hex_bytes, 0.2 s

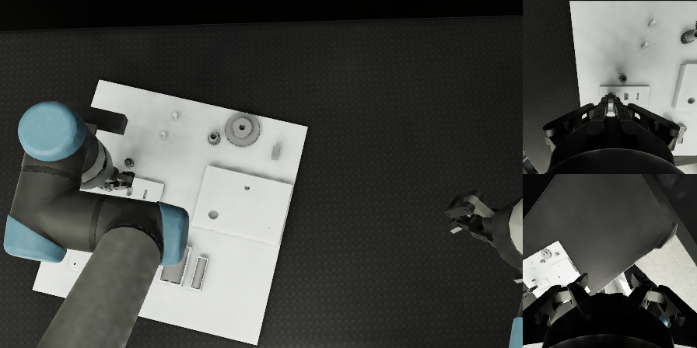R 274 781 98, -2 100 -1, 77 1 -64, 85. L -260 1053 245, 0 100 0, 97 0 -23, 9. Camera 1099, 0 97 24, 100 0 0

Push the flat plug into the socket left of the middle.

800800800800800800001800800812800800800FFA
